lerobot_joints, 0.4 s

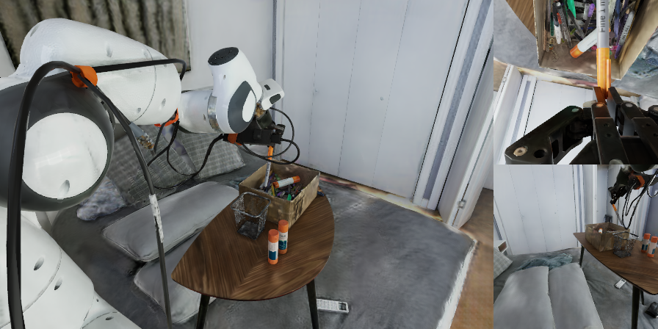R joints 3 -14 4 -126 -7 150 3, 627 68 264, 60 0 -80, -13 99 -10, 10. Camera -55 -319 603, 72 51 -47, 57 -82 -2
{"j1.pos": 2.8, "j2.pos": -14.1, "j3.pos": 3.7, "j4.pos": -126.0, "j5.pos": -6.8, "j6.pos": 150.5, "j7.pos": 3.4, "grip.pos": 11}

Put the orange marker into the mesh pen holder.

{"j1.pos": 7.8, "j2.pos": -29.7, "j3.pos": -1.7, "j4.pos": -150.2, "j5.pos": -0.2, "j6.pos": 169.1, "j7.pos": -2.0, "grip.pos": 0}
